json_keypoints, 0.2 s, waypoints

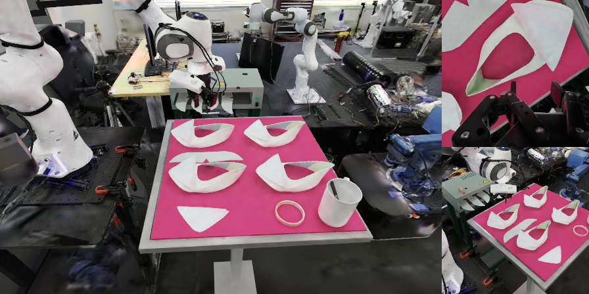R 484 182 142, -1 12 -99, -78 62 8, 56. Camera 531 -680 632, 2 78 -63, 100 -4 0
{"arm": {"points": [484.9, 167.1, 261.3, 513.3, 158.1, 139.0, 454.5, 205.2, 145.3]}}

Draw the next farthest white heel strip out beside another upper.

{"arm": {"points": [516.0, 198.2, 247.9, 548.3, 198.2, 126.3, 482.2, 234.6, 132.3]}}
